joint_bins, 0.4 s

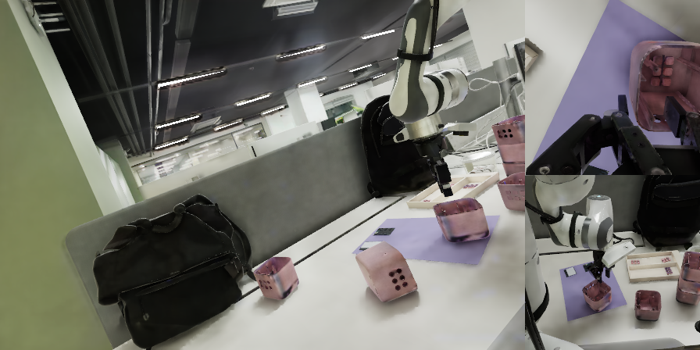R joints -20 12 11 -142 2 152 -58, 460 -68 117, -4 3 -100, -72 69 5, 36. Camera -83 600 399, 95 -30 -7, -31 -88 -36

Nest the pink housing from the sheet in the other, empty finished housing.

129 141 126 130 124 139 130 110
